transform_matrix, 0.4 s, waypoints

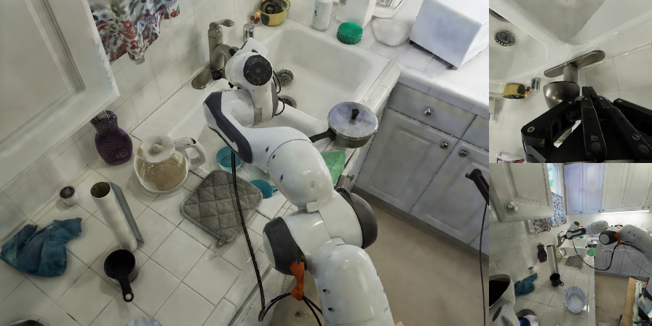R 944 -184 371, 75 -14 -65, 19 98 1, 0. Camera 78 227 1215, 51 -28 -81, -48 -88 0
matrix: -0.637 0.186 0.748 0.944 0.128 0.982 -0.136 -0.184 -0.760 0.009 -0.650 0.371; gripper: 0.000

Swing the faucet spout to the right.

matrix: -0.579 0.261 0.772 0.933 0.155 0.965 -0.210 -0.253 -0.800 -0.002 -0.600 0.375
